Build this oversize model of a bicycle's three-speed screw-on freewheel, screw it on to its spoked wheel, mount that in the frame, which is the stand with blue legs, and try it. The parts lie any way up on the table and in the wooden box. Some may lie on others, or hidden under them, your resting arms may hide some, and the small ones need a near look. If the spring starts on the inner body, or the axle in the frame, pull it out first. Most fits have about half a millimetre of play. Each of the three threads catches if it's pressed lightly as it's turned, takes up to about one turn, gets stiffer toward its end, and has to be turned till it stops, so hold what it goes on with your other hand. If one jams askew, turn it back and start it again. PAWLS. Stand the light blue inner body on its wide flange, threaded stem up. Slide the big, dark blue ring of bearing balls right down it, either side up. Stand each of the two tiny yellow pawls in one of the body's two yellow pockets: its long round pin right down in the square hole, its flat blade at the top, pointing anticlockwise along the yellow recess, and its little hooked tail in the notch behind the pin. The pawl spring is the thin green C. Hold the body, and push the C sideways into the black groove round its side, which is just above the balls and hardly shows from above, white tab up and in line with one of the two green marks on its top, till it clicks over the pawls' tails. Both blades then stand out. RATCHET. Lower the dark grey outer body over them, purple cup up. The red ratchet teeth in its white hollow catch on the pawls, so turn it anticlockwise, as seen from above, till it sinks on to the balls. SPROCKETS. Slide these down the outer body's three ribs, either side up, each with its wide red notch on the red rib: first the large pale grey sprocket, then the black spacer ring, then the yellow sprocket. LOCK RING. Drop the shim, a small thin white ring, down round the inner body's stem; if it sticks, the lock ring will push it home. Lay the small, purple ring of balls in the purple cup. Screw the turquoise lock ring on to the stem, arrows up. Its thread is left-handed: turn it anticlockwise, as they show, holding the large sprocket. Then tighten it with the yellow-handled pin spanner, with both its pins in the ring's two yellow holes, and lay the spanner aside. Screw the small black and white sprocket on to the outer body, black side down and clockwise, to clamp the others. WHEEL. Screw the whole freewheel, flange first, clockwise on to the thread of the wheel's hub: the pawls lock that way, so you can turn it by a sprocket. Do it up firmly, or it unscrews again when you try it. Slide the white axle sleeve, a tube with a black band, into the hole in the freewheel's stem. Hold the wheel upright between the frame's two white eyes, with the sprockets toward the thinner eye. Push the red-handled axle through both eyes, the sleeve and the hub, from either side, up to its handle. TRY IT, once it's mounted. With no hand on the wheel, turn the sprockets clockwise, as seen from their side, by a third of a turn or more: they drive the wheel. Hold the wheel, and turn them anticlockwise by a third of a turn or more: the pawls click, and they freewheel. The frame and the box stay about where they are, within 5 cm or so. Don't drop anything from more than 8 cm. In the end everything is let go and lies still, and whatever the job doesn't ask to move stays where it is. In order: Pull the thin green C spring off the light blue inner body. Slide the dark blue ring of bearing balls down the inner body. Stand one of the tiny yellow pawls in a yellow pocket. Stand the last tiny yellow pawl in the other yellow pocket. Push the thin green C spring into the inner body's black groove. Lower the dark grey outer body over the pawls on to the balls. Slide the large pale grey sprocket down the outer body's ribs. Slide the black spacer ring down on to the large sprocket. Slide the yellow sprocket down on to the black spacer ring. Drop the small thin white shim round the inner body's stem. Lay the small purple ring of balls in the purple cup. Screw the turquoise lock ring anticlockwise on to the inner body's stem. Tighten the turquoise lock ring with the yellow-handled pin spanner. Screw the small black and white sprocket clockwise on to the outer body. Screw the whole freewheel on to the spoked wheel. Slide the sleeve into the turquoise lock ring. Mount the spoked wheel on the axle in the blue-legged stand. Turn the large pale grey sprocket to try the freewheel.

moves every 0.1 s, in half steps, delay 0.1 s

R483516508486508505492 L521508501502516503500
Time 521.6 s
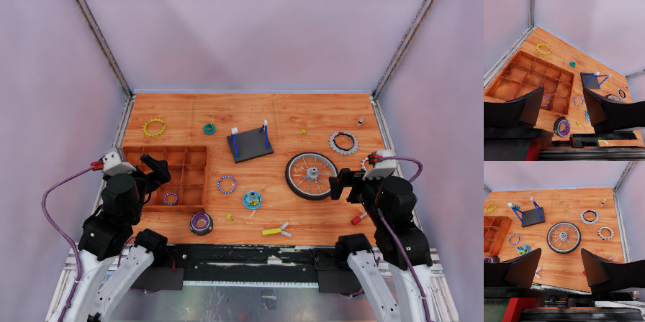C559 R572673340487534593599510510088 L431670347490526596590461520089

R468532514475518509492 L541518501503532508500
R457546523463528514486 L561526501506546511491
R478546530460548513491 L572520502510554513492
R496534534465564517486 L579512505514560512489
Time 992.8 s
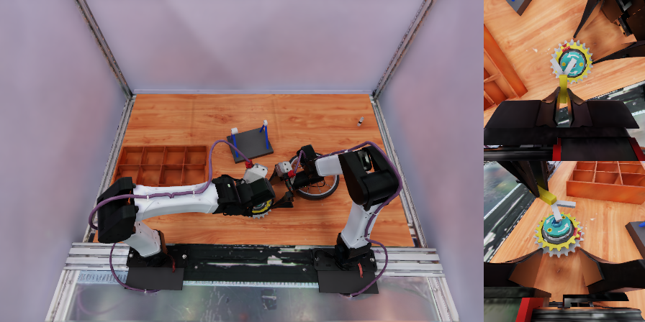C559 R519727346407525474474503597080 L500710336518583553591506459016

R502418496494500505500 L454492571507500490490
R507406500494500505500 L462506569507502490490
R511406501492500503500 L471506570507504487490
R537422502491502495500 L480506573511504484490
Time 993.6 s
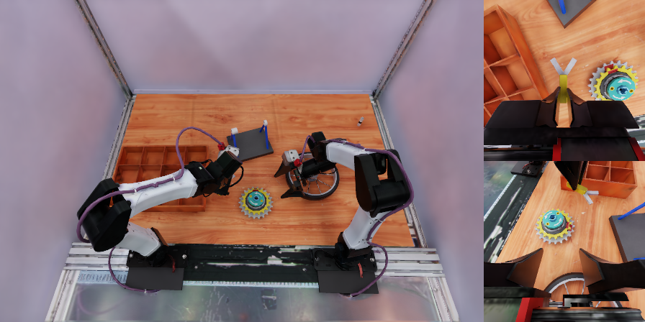C559 R530717352411539479478501597080 L479718356513582555595507468016

R587456501491506472500 L510518555514508482490
R558460493491504482500 L516510543512508483490
R556462495491506482500 L521512534512508486490
R560464496491506479500 L527514525510508487490
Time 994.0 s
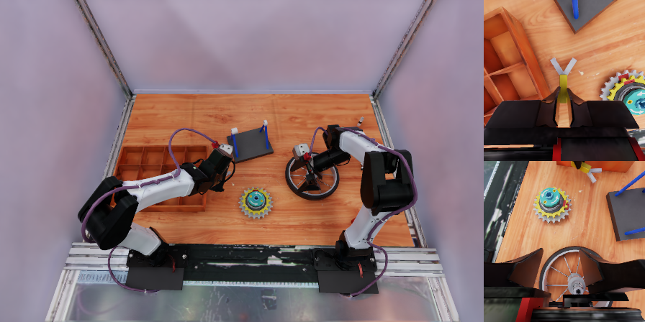C559 R543715356418554482481503598080 L476724361515581557595505469016

R575462508493510475500 L527524519509506488490
R555464506495510484500 L526516518509504488490
R557468502492510483500 L525508519507504487490
R558472501491510482500 L525500519509504485490
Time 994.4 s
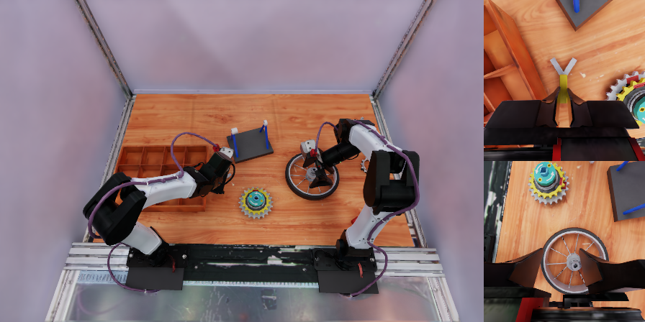C559 R554714360426565485483504599080 L476729362516580558594505467016

R573470510493512475500 L523506517507504490490
R554472504492510483500 L521504514505504491490
R554480501489510483500 L516502511504504492490
R557482502489510483500 L512500506502504493490
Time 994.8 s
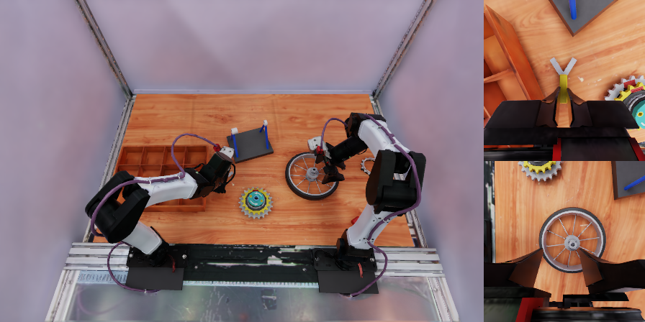C559 R565713363436576489487503599080 L478730363518578560595503467016

R571482511493512478500 L511500504501504494490
R552480505493512485500 L510500503501504494490
R552482503494512482500 L510498503501504494490
R555486503493512480500 L508498504
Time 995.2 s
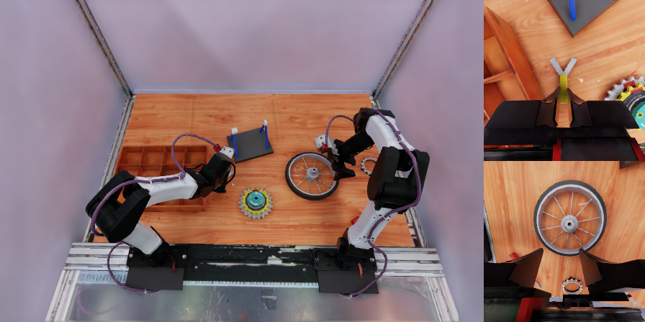C559 R576713366446584491490504599080 L478730363519578560594503467016

R571486511495514476500 L508498504
R552486505493514485500 L507498502
R555488506495514484500 L505498504
R557490509495512481500
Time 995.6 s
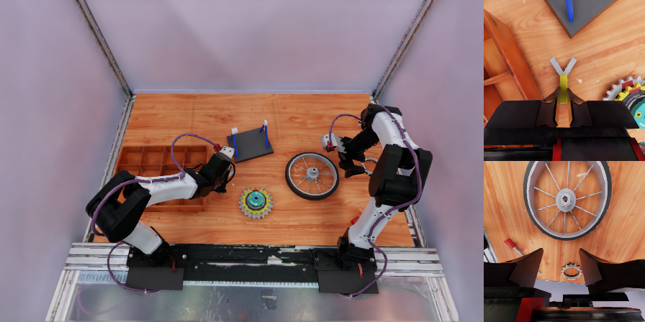C559 R587714369458591493493505600080 L479730364521577560594501466016

R572490518499514476500
R554488514499514483500
R555492516501514482500
R560492519503514480500
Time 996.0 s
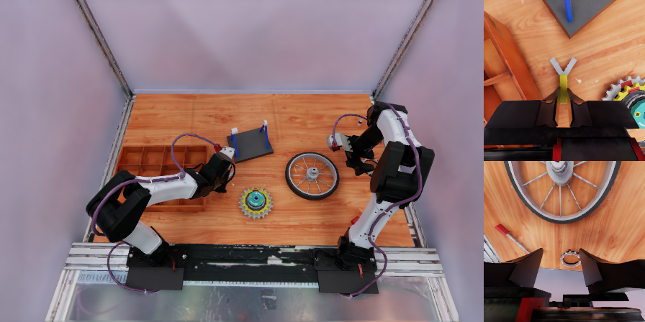C559 R598715372471595493496506600080 L479730364521577560594501466016

R575494526503516475500
R557494519504514482500
R559496521504514482500
R554496521504512482500
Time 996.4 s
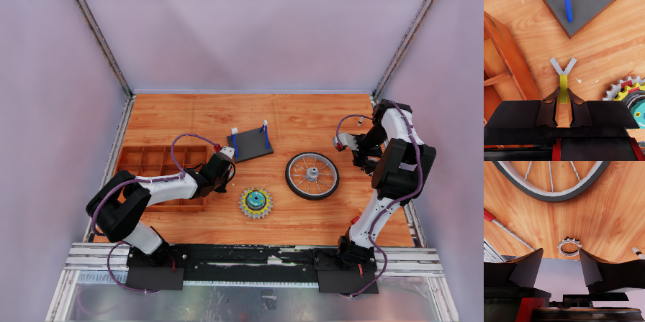C559 R608716374483598494500506600080 L479730364521577560594501466016

R559496525505514481500
R555498523507514482500
R536492518506512488500
R521498514505510494500
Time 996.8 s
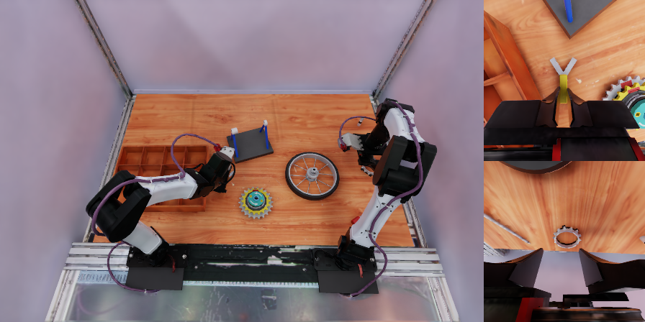C559 R617718377495600495503506600080 L479730364521577560594501466016

R511504511506510498500
R506510508506510501500
R502514503505510504500
R499518498502510506500
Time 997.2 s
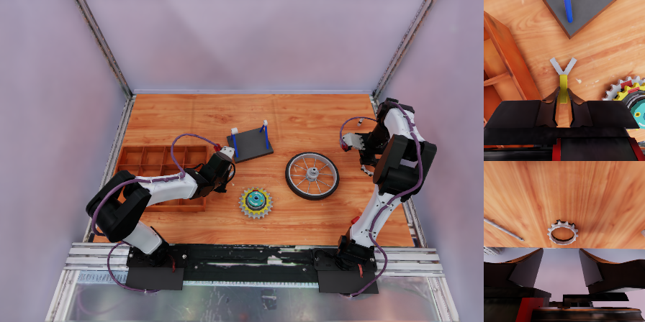C559 R621719379500600497503503600080 L479730364521577560594501466016

R496520495499510506500
R495518496499508506500
R494518495501508504500
R492510493502508506500
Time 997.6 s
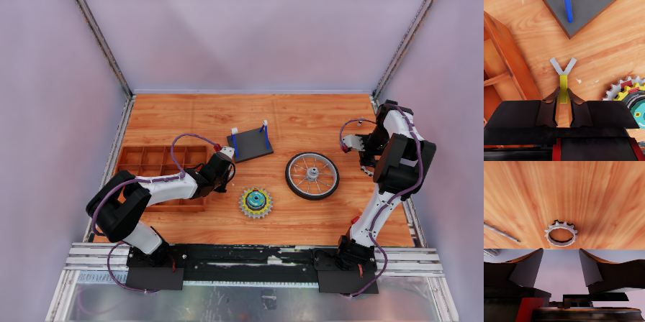C559 R622722380501600497504503600080 L479730364521577560594501466016

R491506495500508507500
R489500496502508509500
R488498494502508509500
R488498494502508509500
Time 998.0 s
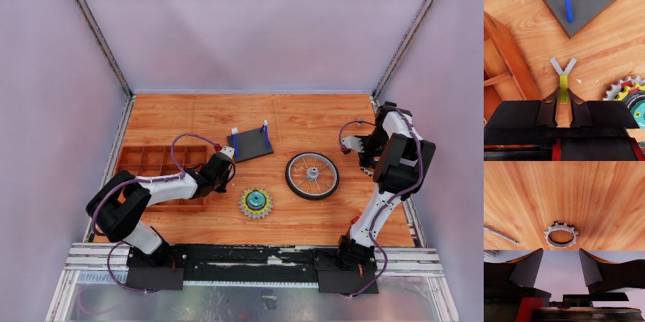C559 R623724380502600497504502600080 L479730364521577560594501466016

R488498494502508509500
R490498493500508507500
R488498494500506507500
R488496494500506507500
R489496496499504506500
R494496495
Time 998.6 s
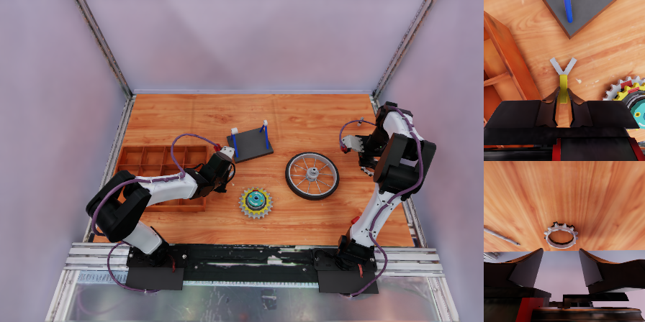C559 R622724380500600498507502600080 L479730364521577560594501466016

R496496498
R499496498
R500496500
R501494502
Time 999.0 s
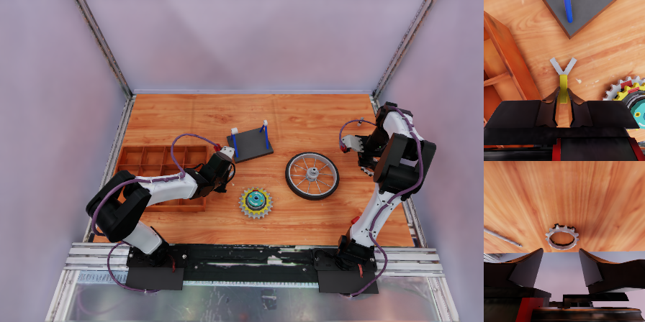C559 R621724379499600498508502600080 L479730364521577560594501466016

R501496502
R501496502
R501496502
R501496502
R501496502
R501496502
R501496502
R501496502
R501496502
R501496502
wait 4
L500498500500500500520
L502500499500500500520
L500500500500500500518
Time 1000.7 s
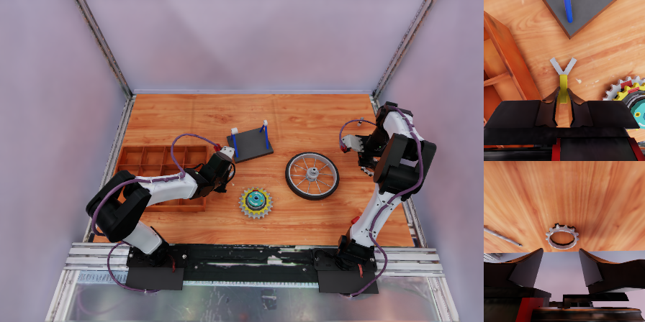C559 R621724379499600498508502600080 L479730364521577560594501466025

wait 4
R504504502
R508508504
R508508504
R507514502
R506520501
R506522501
R504528502
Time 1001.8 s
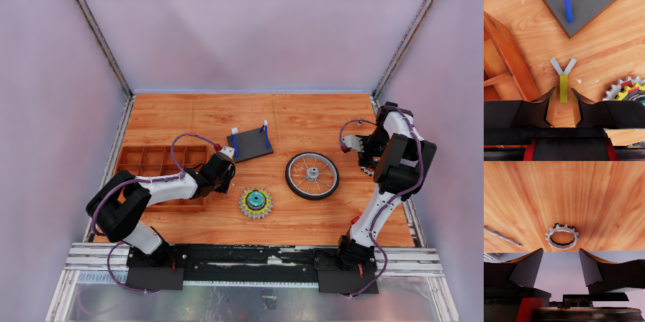C559 R621724379499600498508502600080 L479730364521577560594501466035

R504534499
R503536498
R502540496
R503542498
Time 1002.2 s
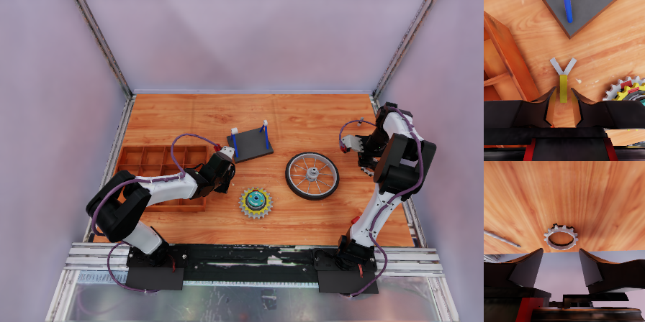C559 R622724380499600499508501600080 L479730364521577560594501466035

R502542496
R502538496
R504536495
R504534495
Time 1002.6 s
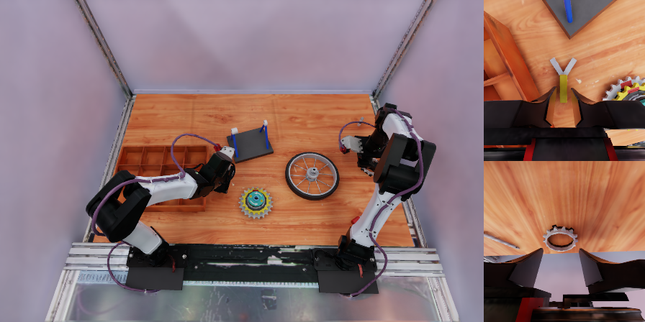C559 R622725380500600500508500600080 L479730364521577560594501466035

R502534493
R501534492494500502500
R500530493494500502500
R501522494
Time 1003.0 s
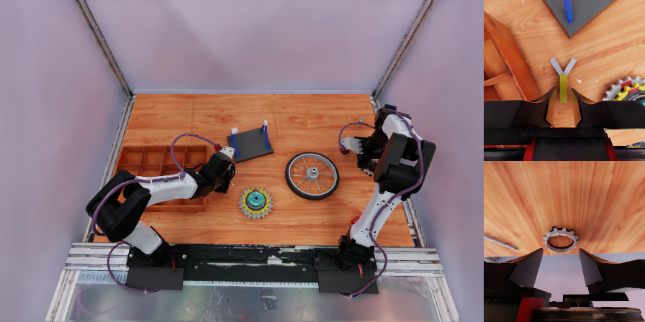C559 R622728380499600499508501600080 L479730364521577560594501466035

R500510500
hold
hold
hold
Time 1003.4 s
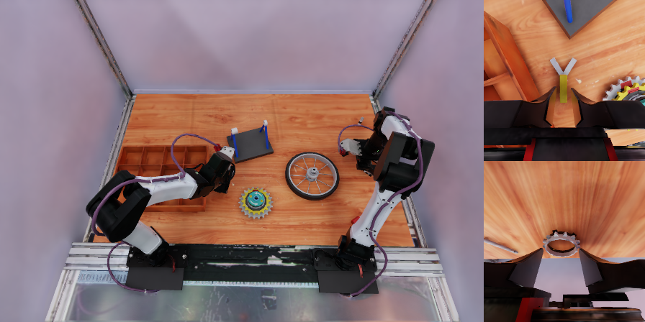C559 R622730379499600498508502600080 L479730364521577560594501466035

R499498498500500500460
R499498498500500500460
R499498498500500500460
R499498498500500500460
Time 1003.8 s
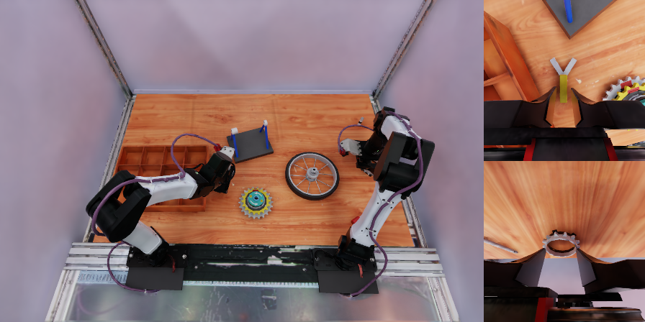C559 R622730379499600498508502600068 L479730364521577560594501466035

R499498498500500500460
R500498500500500500460
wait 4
R499460498 L500460500
R499424498 L500422500
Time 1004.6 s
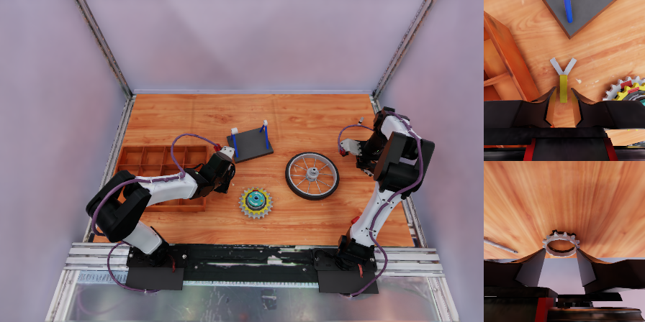C559 R622730379499600498508502600068 L479730364521577560594501466035

R484398495500502500490 L512396486507496500507
R468382494 L516392468513494497507
R441402479503506500490 L521432441518488501518
R417426471503508500490 L522470427520484503514
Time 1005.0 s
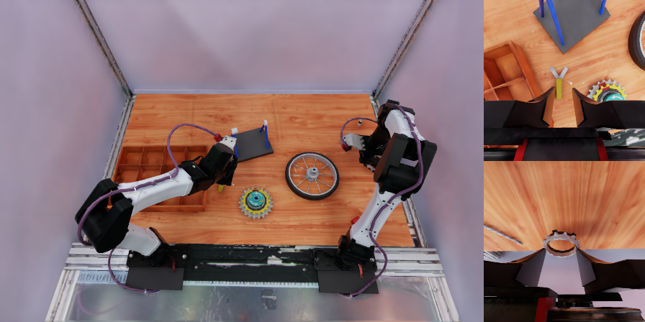C559 R621720379499600498509503600068 L484714364525571565594498465043

R403448469502510499490 L523488432522478503510
R398466462500514500490 L516498439528472501515
R402472462498516501490 L511500446533468500514
R406472463500518500490 L512502450534468499510
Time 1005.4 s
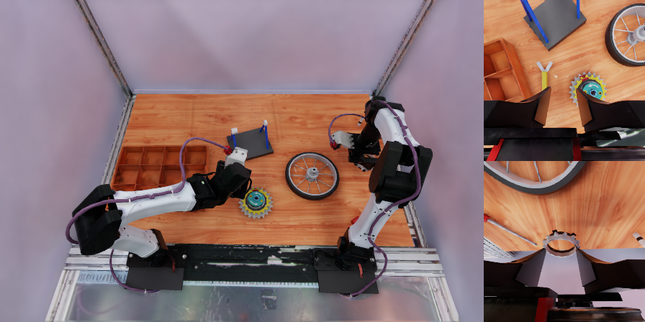C559 R607713375499600497510503599068 L493709353526563573594500466063

R408472465503518500490 L516506455538466496513
R408474465503518500490 L518512458539466495512
R408474465503518500490 L521508459541466491509
R408476465503518500490 L525504463543468487500
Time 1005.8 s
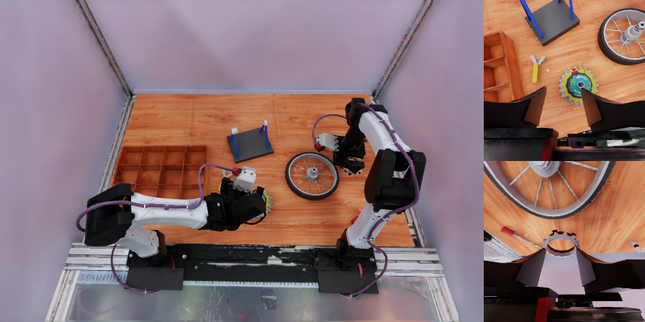C559 R593711370499600497514503599068 L500712342520553583596505474079

R406480463503518500490 L529498465545468486500
R406480463503518500490 L525502463546470487500
R406482463503520500490 L508516474540474492500
R409482464503520500490 L490528487533480497500
